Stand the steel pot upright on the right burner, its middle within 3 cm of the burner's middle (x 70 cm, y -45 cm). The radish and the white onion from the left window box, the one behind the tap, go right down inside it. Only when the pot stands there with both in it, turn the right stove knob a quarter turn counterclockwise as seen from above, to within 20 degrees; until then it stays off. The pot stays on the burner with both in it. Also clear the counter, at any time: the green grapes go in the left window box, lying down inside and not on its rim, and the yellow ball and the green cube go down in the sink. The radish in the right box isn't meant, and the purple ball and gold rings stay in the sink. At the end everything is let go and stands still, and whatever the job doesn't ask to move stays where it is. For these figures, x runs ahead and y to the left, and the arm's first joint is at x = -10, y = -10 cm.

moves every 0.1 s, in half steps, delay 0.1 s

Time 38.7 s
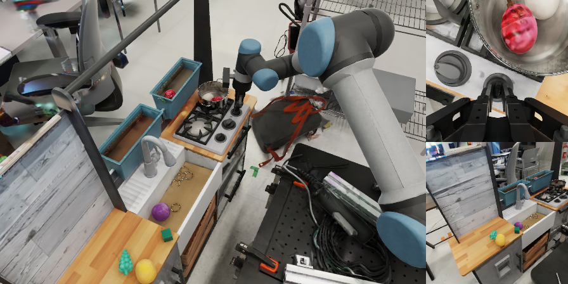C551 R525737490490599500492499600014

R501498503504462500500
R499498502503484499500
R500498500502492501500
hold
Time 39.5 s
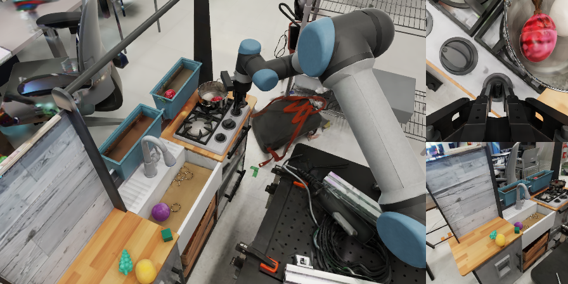C551 R525737490490599501475497597024

R499498502
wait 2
R502482501
R504468500
R507440499
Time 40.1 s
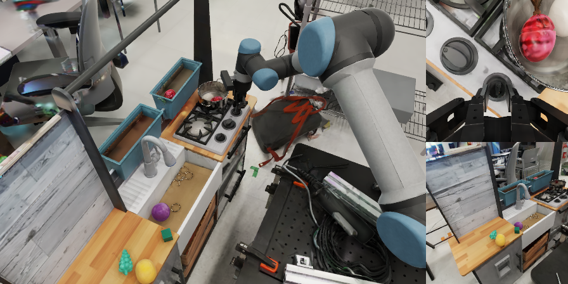C551 R525735490490599500475497597025

R507426499
R498424478500504500500
R488436456498508499500
R469462413498518499540
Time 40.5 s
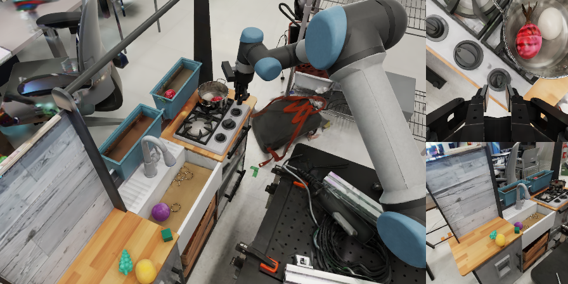C551 R525723486490600500477498597025

R453480388498524499540
R443494366498528499540
R441494365498526499540
R442494363499526497531
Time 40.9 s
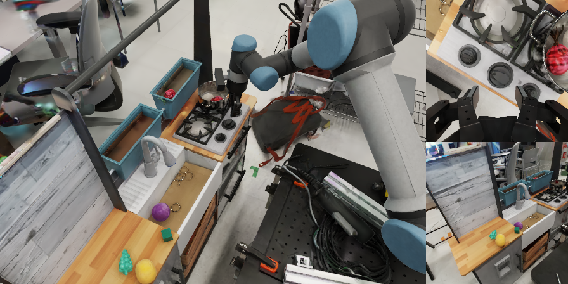C551 R516721464491600500492499600063

R441494365499526497519
R441492365498528499507
R441494365498528499500
R441494365498528499500
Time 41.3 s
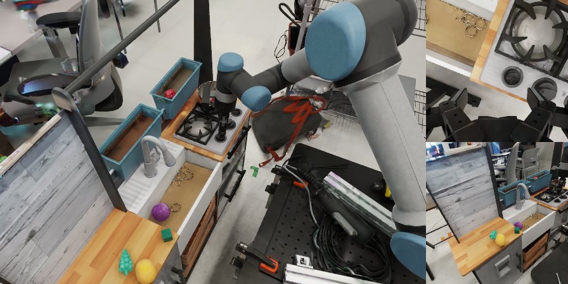C551 R506721440492600500510501600082

R441494365499528497500
R441494365498528499500
R441496365498530499500
R440498367498530499500
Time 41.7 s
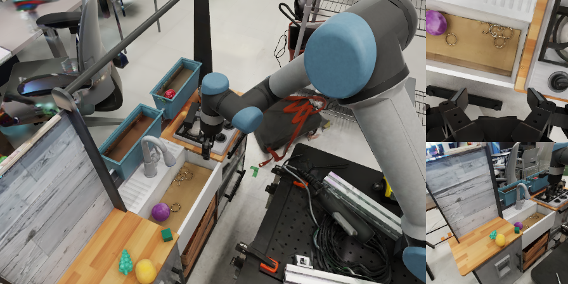C551 R495721415494600500527502596082

R440500367499532497500
R439500369499532497500
R437502368499532497500
R436504369499532497500
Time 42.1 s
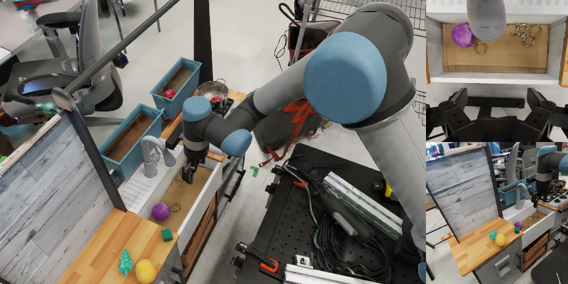C551 R484721391495600500546502589082

R437508368499532497500
R437508368498532496500
R437510368498530496500
R435510368499530497500
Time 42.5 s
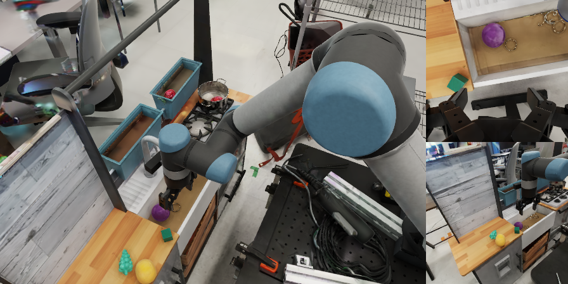C551 R472722367497600500563502578082

R437510368499528497500
R436510367499530497500
R437510368500528496500
R441512374500528496500
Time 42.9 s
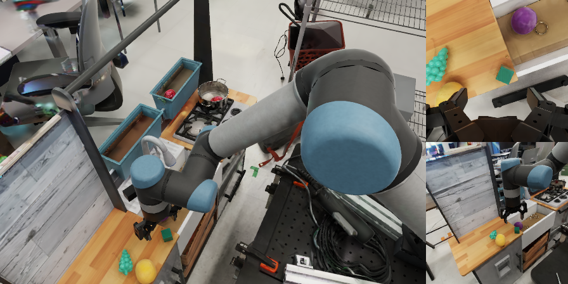C551 R460723343499600500576501565082

R445510383499526497500
R461510415498520499500
R474506441500512500500
R490506473
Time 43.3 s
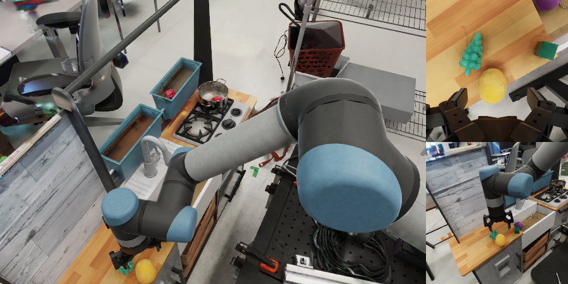C551 R452725326500600500584500554082

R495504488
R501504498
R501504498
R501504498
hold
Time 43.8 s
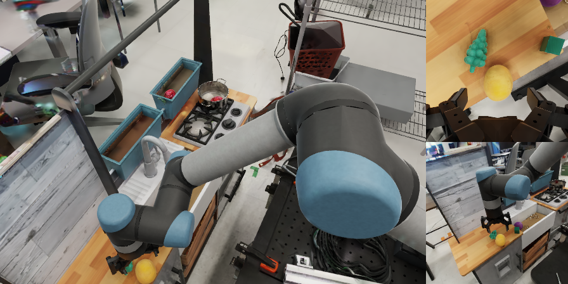C551 R452725325500600500584500554082

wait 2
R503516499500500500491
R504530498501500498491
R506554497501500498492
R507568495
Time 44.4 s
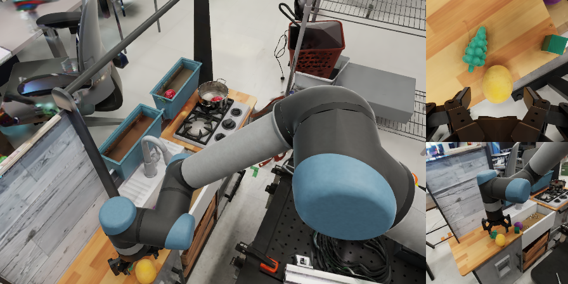C551 R452729324501600500584499554073

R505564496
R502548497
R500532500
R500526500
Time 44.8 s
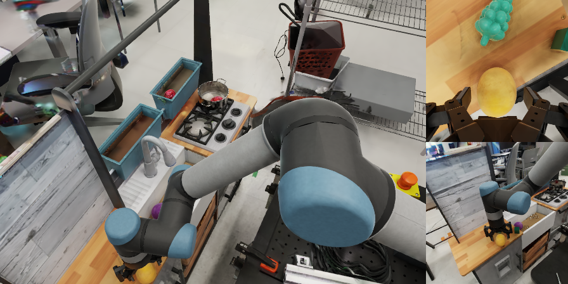C551 R453739324501600500584499554073

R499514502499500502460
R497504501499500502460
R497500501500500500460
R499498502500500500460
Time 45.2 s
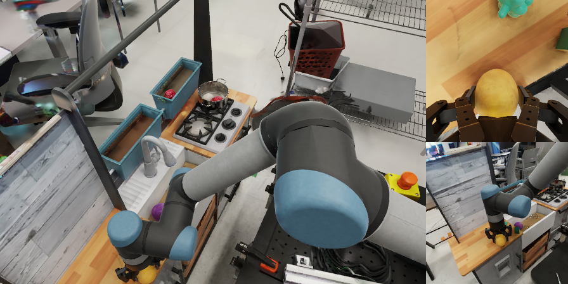C551 R453741324501600500584500554042

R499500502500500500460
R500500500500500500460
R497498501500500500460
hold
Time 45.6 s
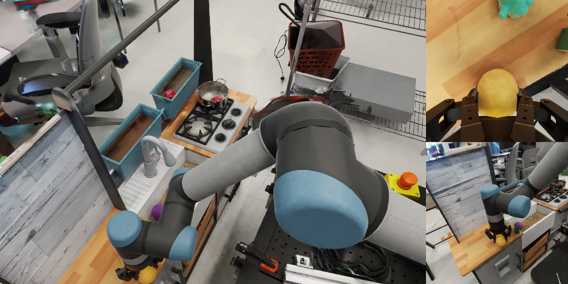C551 R453741324501600500584499554042

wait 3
R500484500
R500468500
R501440503
R501422503
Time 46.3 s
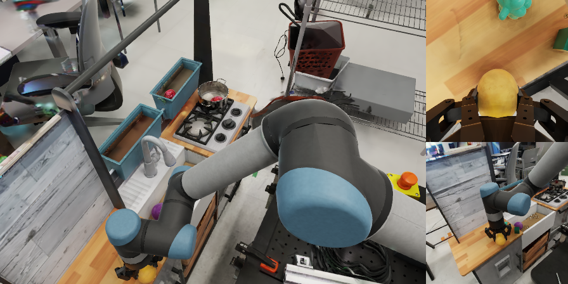C551 R453737324501600500584499554042

R513420526
R524432551
R548458594500502500490
R559474619
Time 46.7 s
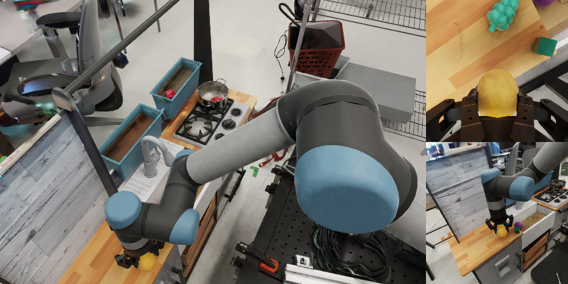C551 R457725332501600500584499554042

R570488639499504502490
R568490640499506502490
R569494641499506502490
R569496638501506503490
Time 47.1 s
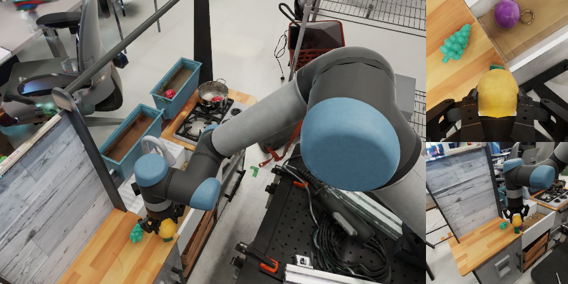C551 R470724357501600499586500551042

R570502639501506503490
R569506638501508503490
R568510640501508503490
R569514638500508504490
